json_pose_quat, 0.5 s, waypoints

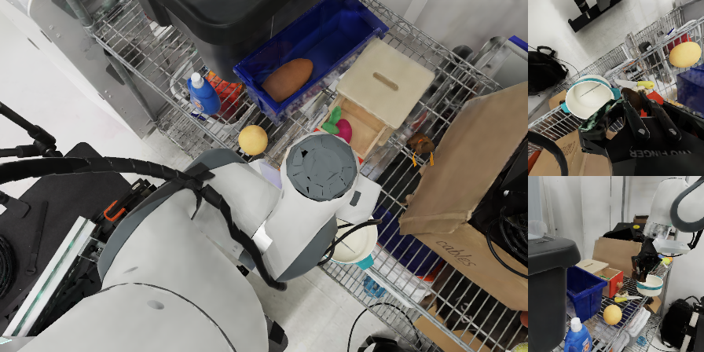R 568 -116 120, 17 4 -98, 45 88 11, 28. Camera 393 -163 821, 18 18 -97, 70 -72 0
{"arm": {"position": [0.568, -0.116, 0.120], "rotation": [0.080, 0.238, 0.967, 0.038], "gripper": 0.028}}

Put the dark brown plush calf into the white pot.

{"arm": {"position": [0.565, -0.216, 0.126], "rotation": [-0.001, 0.233, 0.973, 0.001], "gripper": 0.000}}
